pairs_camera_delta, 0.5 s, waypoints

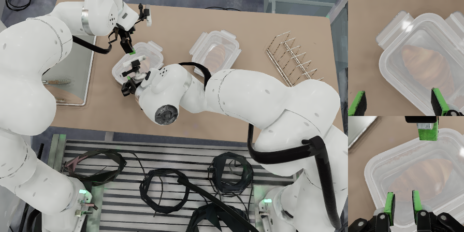R -149 -141 1173, -38 -40 83, 88 -44 19, 22. L -159 -274 1197, 20 34 92, 14 92 -37, 80. Camera 1114, 1 -37 -93

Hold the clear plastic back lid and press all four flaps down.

R: position x=+1 y=+4 z=+8 rotation rx=-0.5 ry=+0.3 rz=-0.1 grip=+1 | L: position x=+69 y=+16 z=-12 rotation rx=-1.3 ry=-10.3 rz=+3.6 grip=+1
